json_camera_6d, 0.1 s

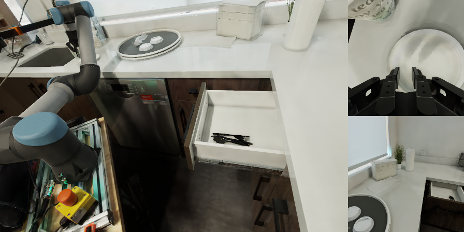R -626 -414 1147, 0 76 65, 98 -14 17, 22. Camera 420, -16 -72 -67
{"arm": {"position": [-0.626, -0.414, 1.147], "rotation": [-0.214, -0.631, 0.746, 0.977, -0.135, 0.166], "gripper": 0.022}}

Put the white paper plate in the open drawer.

{"arm": {"position": [-0.625, -0.419, 1.145], "rotation": [-0.213, -0.635, 0.743, 0.977, -0.135, 0.166], "gripper": 0.022}}
